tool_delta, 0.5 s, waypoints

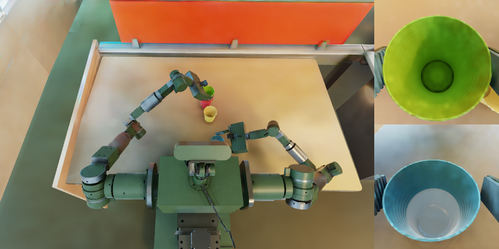R 173 1112 475, -88 47 1, 1 0 100, 86. L 119 1049 756, 61 77 21, 34 -1 -94, 77. Camera 1197, 0 89 46, 100 -1 0

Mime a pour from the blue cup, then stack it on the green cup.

R502501503500500500479 L499499500500500500509
